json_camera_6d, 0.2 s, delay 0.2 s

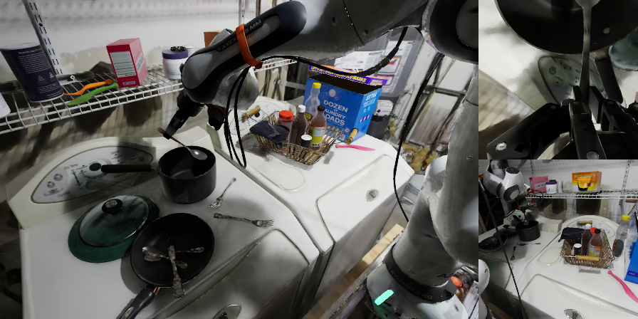R -213 -78 709, -61 58 53, -15 58 -80, 14. Camera 557, 3 -81 -58
{"arm": {"position": [-0.213, -0.078, 0.709], "rotation": [0.777, 0.569, 0.269, -0.147, 0.580, -0.801], "gripper": 0.014}}

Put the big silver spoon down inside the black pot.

{"arm": {"position": [-0.224, -0.079, 0.711], "rotation": [0.754, 0.591, 0.285, -0.139, 0.568, -0.811], "gripper": 0.000}}
